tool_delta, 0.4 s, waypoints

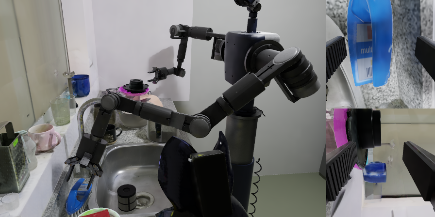R -93 401 1729, -53 -5 -85, 3 -100 4, 51. L -315 591 802, -39 91 -12, -92 -38 7, 72. Camera 839, 0 34 94, 100 0 0

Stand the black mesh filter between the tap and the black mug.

R500500500500500500502 L501471450500500499502
